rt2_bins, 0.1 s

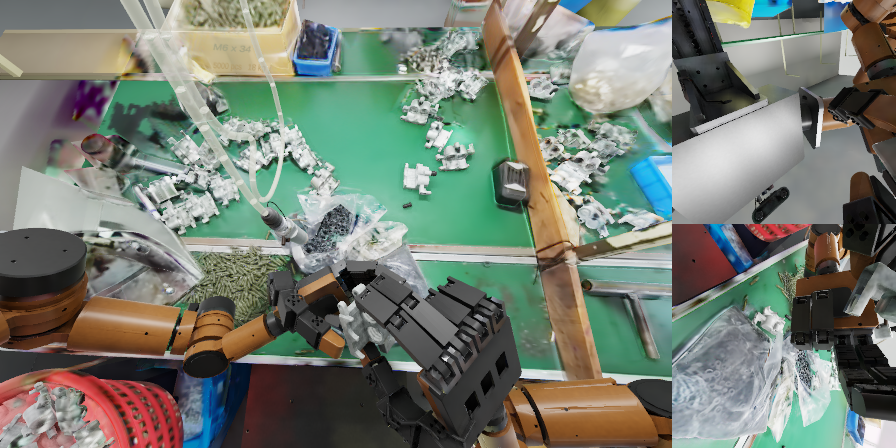R 247 -88 273, 33 74 -59, -90 7 -42, 46, tips -91 -64 157, -115 -134 139, -84 -148 149, -38 -91 42, -19 -109 35. L 233 -78 273, -64 -43 64, 17 -89 -43, 107, tips -93 62 158, -145 173 146, -121 195 143, -37 90 42, -18 109 35. Camera 262 -51 658, 34 4 -94, 3 -100 -3

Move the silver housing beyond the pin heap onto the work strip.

0 128 128 128 128 128 128 183 128 128 128 128 128 128 128 128 128 128 128 128 128 128 128 128 129 126 129 129 123 72 128 128 128 128 128 128 128 128 128 128 128 128 128 128 128
